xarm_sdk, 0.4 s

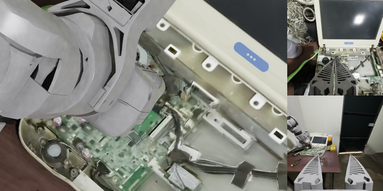R 361 -263 213, 94 0 -34, 1 -100 3, 119. L 710 55 35, 44 -3 -90, -8 -100 0, 0. Camera 447 -143 804, 30 23 -93, 60 -80 -1
right.set_servo_cartesian([360.7, -262.8, 212.8, 174.8, -70.2, 5.4])
right.set_gripper_position(840)
left.set_servo_cartesian([709.7, 55.5, 34.9, 180.0, -26.1, -4.3])
left.set_gripper_position(0)

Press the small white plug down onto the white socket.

left.set_servo_cartesian([707.0, 57.1, 34.5, 180.1, -25.7, -4.0])
